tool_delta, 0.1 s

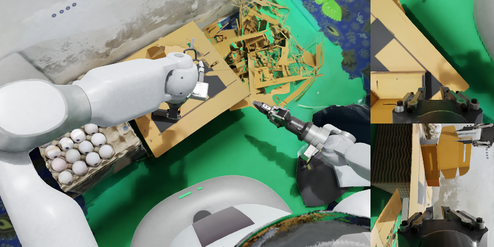R 236 1015 359, -82 11 56, -10 -99 5, 17. L -34 952 308, -5 100 4, -13 3 -99, 29. Camera 1245, 0 96 27, 100 0 0

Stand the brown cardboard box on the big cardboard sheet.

R500500500500500500501 L523533463500501501501
